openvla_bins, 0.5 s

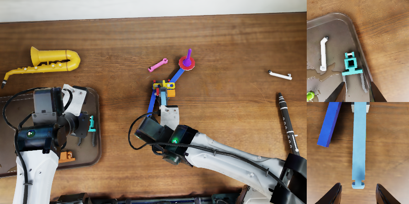R 42 104 809, -1 -6 100, 100 -5 1, 36. L -213 45 751, 10 -13 99, 98 18 -7, 25. Camera 890, 0 -36 -93

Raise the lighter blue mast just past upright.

126 126 145 128 127 128 98 128 128 128 128 128 128 69
